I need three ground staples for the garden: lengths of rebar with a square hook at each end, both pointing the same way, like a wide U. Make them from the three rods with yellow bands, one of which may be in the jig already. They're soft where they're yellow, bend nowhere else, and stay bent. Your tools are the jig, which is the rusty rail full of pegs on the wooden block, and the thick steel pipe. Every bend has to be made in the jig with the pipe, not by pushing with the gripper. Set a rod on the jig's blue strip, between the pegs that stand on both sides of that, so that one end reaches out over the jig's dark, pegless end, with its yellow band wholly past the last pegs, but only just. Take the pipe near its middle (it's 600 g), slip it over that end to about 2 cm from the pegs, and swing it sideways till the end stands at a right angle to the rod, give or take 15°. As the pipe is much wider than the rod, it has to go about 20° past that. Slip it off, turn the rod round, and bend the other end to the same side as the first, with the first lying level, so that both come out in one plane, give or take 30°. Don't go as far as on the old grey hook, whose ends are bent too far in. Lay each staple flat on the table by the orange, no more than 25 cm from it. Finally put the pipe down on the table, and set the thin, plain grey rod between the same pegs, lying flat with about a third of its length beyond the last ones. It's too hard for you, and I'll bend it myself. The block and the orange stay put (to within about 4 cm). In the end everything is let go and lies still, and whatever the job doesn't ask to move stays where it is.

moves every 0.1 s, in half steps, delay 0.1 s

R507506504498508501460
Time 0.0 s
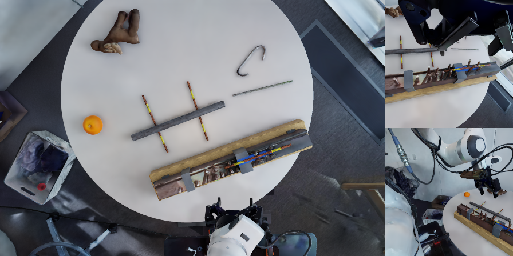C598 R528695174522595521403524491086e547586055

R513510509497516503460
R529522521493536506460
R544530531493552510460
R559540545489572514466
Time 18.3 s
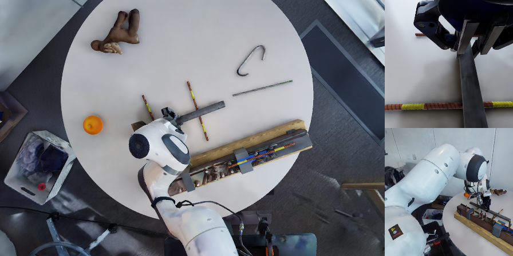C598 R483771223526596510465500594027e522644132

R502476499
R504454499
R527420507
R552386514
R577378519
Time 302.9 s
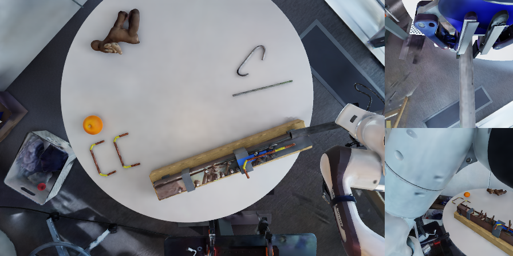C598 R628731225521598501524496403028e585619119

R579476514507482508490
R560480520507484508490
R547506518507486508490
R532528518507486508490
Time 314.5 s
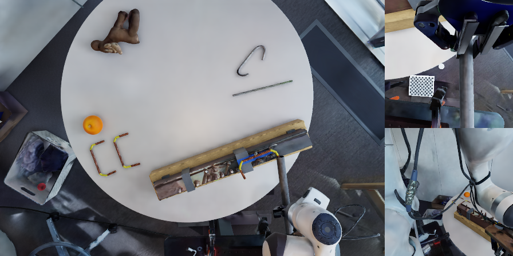C598 R582742147506596473402501482028e562590087

R523494501494488502490
R521494502494490502490
R523494501494490500490
R523492501494490500490
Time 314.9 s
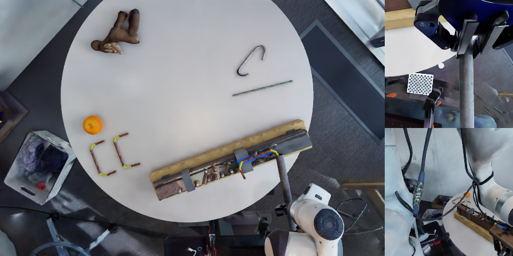C598 R583742149507596473402500478028e563591089

R525492501494490500490
R521492500496494501490
R518494497
R515494495
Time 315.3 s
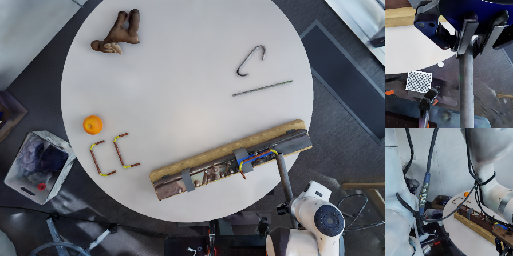C598 R584742150507596472403500475028e563592090

R515494494
R515492494
R515492494
R512492492
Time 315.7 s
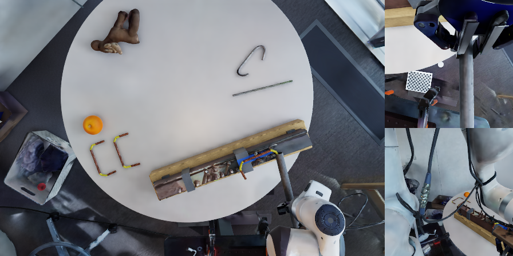C598 R585742150507596472403500475028e563592090

R508494491
R502496493
R498498494
R497498497
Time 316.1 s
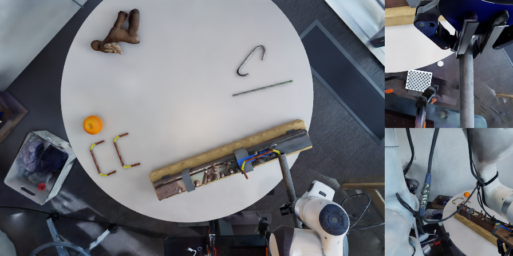C598 R587741149507595471403500475028e564592090

R497498497
R495498497
R496498499
R496498499
R496498499
R498498499
R498498499
R498498499
R498498499
R499498496
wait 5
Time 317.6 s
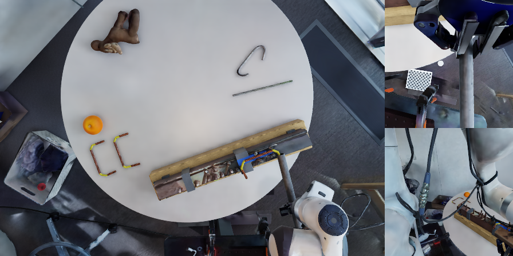C598 R586741149508595470403500474028e563591089

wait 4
R492500500500506500490
R482500497500512500490
R474498495500520500490
R466498491500524500490
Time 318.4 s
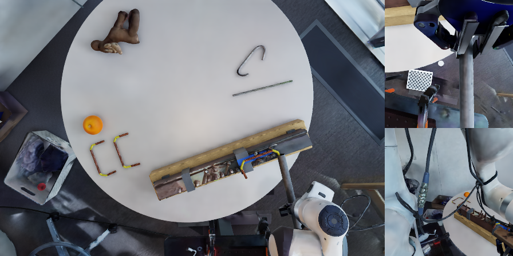C598 R585741148506595470402499479028e563591089

R462496490499526498490
R460496491499528498490
R460496491499528498490
R461496495499526498490
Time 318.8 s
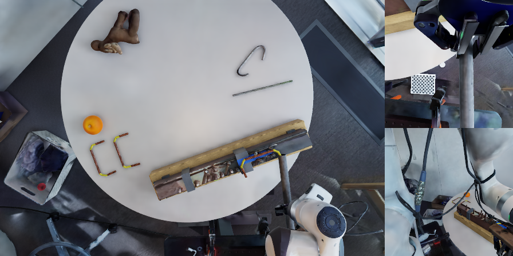C598 R580741146502595469400499490028e562591088

R465496500499524498490
R474498503499518498490
R476498509502518499490
R476498511502518499490
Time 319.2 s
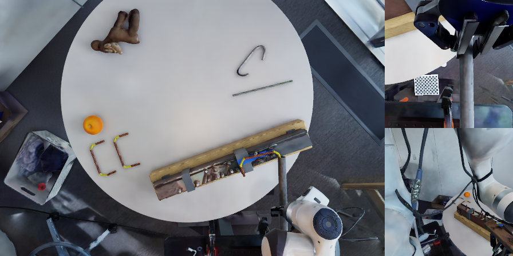C598 R577741145501595469400499496028e561590087

R474498512502520499490
R473496514501520498490
R477496513501518498490
R483496513501514498490
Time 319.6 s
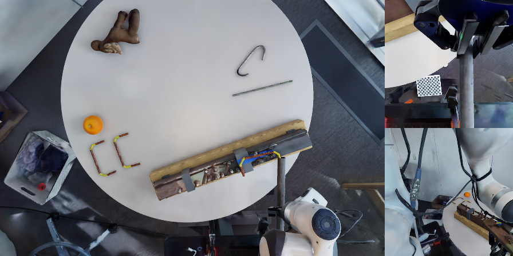C598 R574741144499595468400499502028e560590087

R487496514503512497490
R490496515504510499490
R492496515504510499490
R492498515504510499490
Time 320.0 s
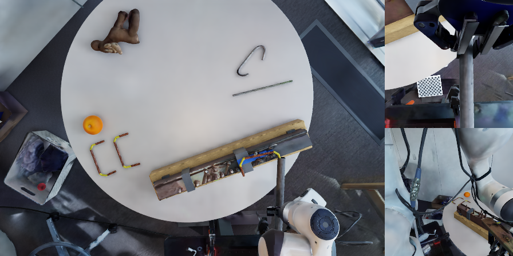C598 R573741144498595468400499503028e560590087

R496496516504508499490
R498496515504506499490
R502498514
R504498513
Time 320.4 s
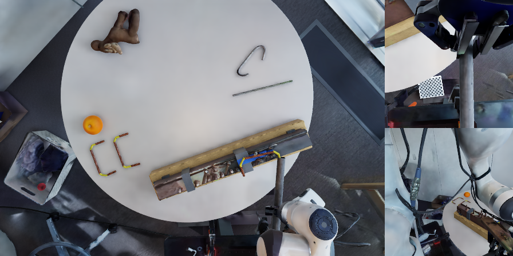C598 R572741145498595468400500506028e560590087

R506498513
R506498513
R506498513
R506500513
R506500513
R505500511
R505500511
R505500511
R505500511
R505500511
R505500511
R509502504502494499490
R515504495502488499490
R521506486502480499490
R529508477502474499490
R539508463500468500490
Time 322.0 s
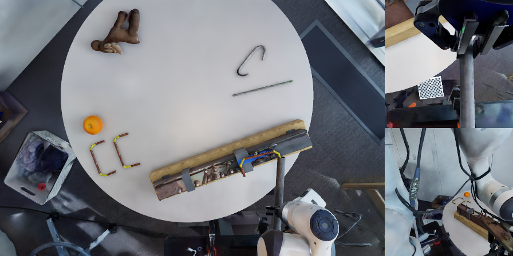C598 R574741146499596471400500503028e560590086

R547506447498466501490
R553506432496462499490
R556508421494462500490
R561506424494458500490
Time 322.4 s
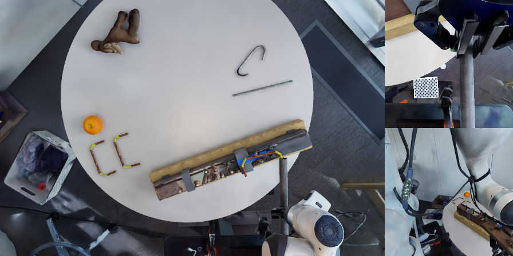C598 R580741143502596472400500494028e561589084

R566504426494454500490
R570502434494450500490
R565502439494450502490
R549504448492458502490
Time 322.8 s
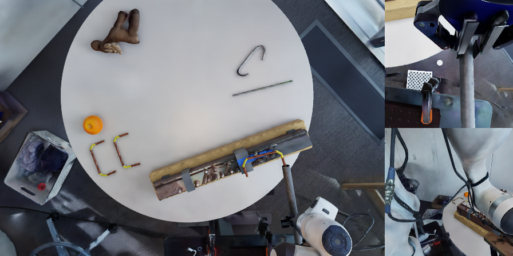C598 R590740138508596473403502478028e561588080

R538476451492462502490
R529448456492466502490
R519452459492470500490
R512464457492476500490
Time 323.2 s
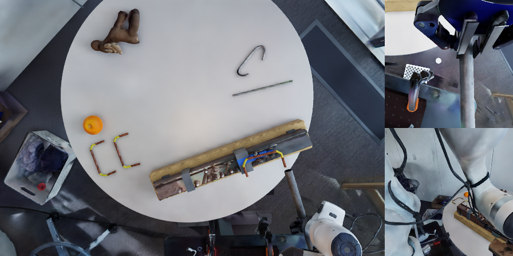C598 R596734137511596475405502467028e559587076

R504486455490480501490
R499502454488484503490
R500508456488484503490
R498510459488484503490
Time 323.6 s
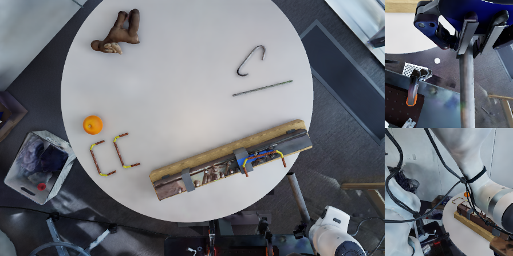C598 R596732136511596475406502465028e558586072

R501506466490488503490
R502502479494490500490
R502498491496494499490
hold
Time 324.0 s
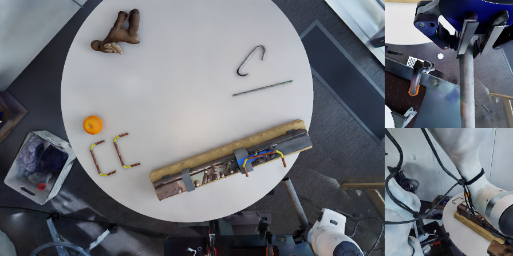C598 R596733131512595472408500460028e558586072

R499498502
R497498505
R499500504
hold
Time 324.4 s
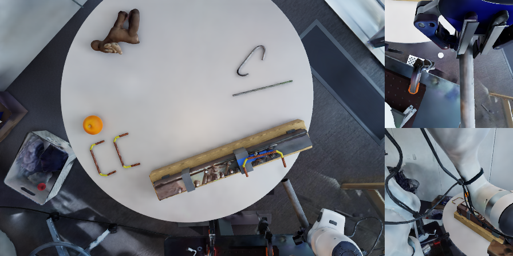C598 R596733131512595472409500459028e557586071

hold
hold
R489494518500508500490
R477490534500514500490
R461482557500522500490
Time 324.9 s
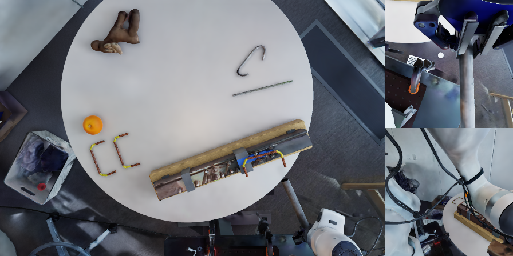C598 R596732132513595471408500460028e557586071

R445478575501530502490
R435478584501534502490
R446490566501526502490
R447494568499528504490
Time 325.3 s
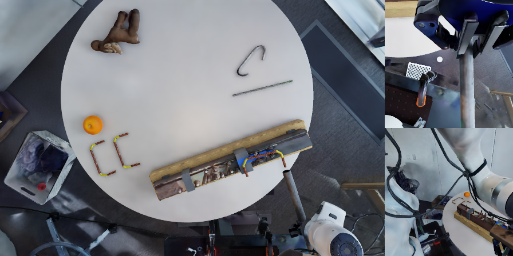C598 R589727141510595472404502471028e557587073

R445494568497530505490
R438490579497534505490
R446496570497528505490
R442496573497530505490
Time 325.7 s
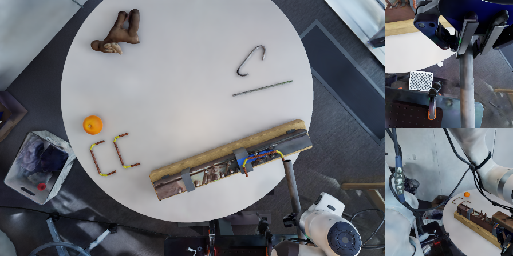C598 R583723150507595471402502483028e557587076

R439496576497532505490
R433494584497536505490
R444498571497530505490
R440502574497530505490
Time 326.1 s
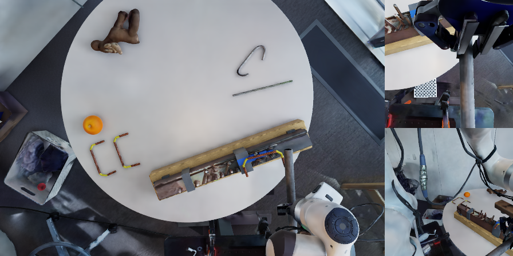C598 R575720160503596471400502497028e557588081

R438504579497532505490
R430504587495536506490
R438508574496530507490
R437512577496530507490
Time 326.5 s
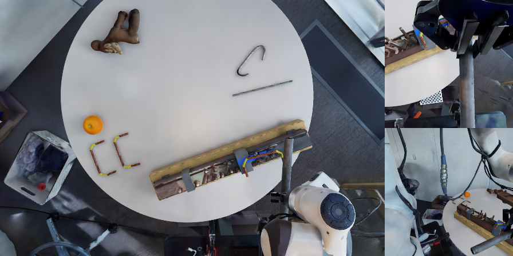C598 R568718169500596471400503509028e558590087

R436516579496532507490
R430516587496536507490
R438518572496530507490
R435518575496530507490
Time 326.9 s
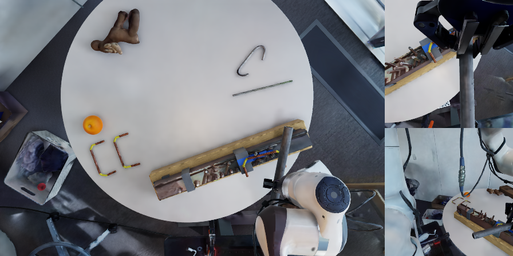C598 R561717179496596472402502521028e559593094

R431520579496532507490
R426520588496536507490
R437520575496530507490
R435522575496530507490
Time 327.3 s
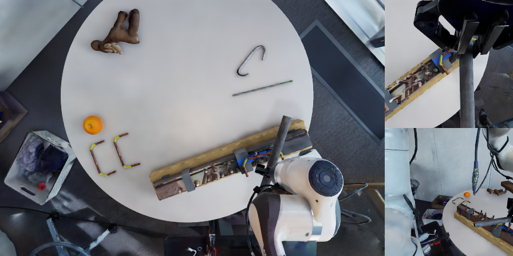C598 R554717189493596473406502533028e559596100

R431522579496534507490
R425522587494536508490
R434522574494530508490
R433524576495532510490
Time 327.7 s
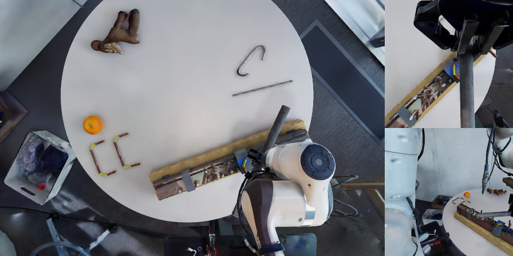C598 R547717198490596475411502545028e558600107

R430524581495534510490
R426524588495536510490
R436524573494530508490
R434534574494534508490
